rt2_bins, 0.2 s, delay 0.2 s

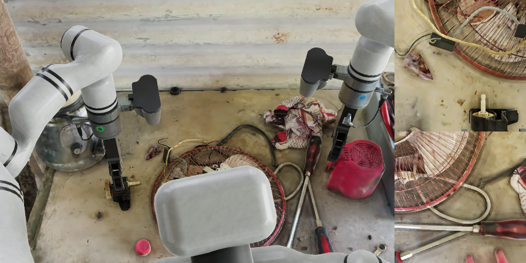R 369 -316 117, 0 0 -100, 89 -46 0, 62. L 399 146 73, 1 0 -100, -100 -2 -1, 62. Camera -149 60 812, 65 -10 -75, -15 -99 0

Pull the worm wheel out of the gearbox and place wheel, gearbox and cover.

0 127 126 125 128 128 128 0 128 128 123 128 128 128 0
